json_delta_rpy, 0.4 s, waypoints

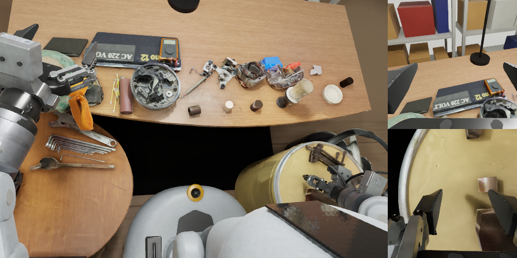R 156 -373 -33, 32 -15 -94, -47 -88 -2, 56. L 416 330 324, 94 -26 -23, -26 -96 1, 98. Camera 149 201 705, 25 -21 -95, -5 -98 20

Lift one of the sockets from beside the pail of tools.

{"right": {"position": {"x": -8.8, "y": -27.9, "z": -12.7}, "rotation": {"roll": 0.4, "pitch": 2.9, "yaw": 1.6}, "grip": 0.56}}
